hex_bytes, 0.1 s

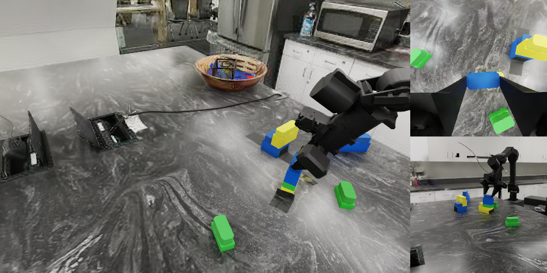R 243 377 448, -38 88 28, 58 -1 82, 54. Camera 494, 2 58 82, 100 -4 0

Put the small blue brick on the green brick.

7FE7FD7F9800800800DB3
